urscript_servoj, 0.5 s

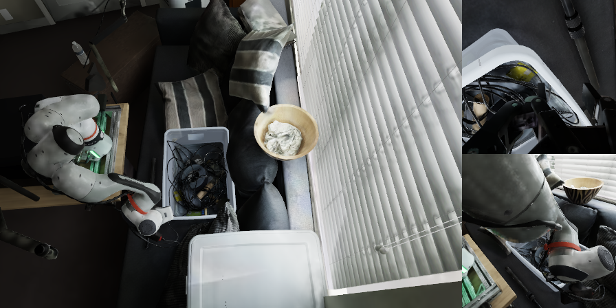R joints -84 52 29 -115 -16 133 -103, 308 -324 212, -8 50 -86, -83 45 34, 44. Camera 660 -790 1707, 2 45 -89, 100 -6 0
servoj([-1.4649, 0.9049, 0.5067, -2.0081, -0.2714, 2.3211, -1.8002])
rq_move(127)

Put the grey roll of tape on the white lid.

servoj([-0.9030, 0.6452, 0.2883, -2.1987, -0.3820, 2.4525, -0.8089])
rq_move(128)
